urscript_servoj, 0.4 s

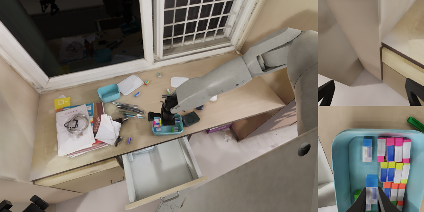R joints -24 -72 71 104 -60 -46 -4, 368 -368 68, 11 7 -99, 60 -80 1, 14. L joints -5 8 -1 -97 1 40 0, 607 271 153, 80 5 -60, -3 -99 -12, 89. Torso joints -203. Base. Head -57 57. Camera 183 -18 866, 29 -45 -84, -84 -55 0
servoj([-0.4141, -1.2561, 1.2316, 1.8187, -1.0519, -0.8013, -0.0669]) # right
rq_move(214) # right
servoj([-0.0809, 0.1363, -0.0150, -1.6952, 0.0090, 0.6931, 0.0012]) # left
rq_move(3) # left
set_torso([-0.203])
set_base([0.000, 0.000, 0.0000])
set_head([-0.9900, 1.0035])

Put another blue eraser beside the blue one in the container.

servoj([-0.4315, -1.2234, 1.2779, 1.7674, -1.0415, -0.7670, -0.0691]) # right
rq_move(231) # right
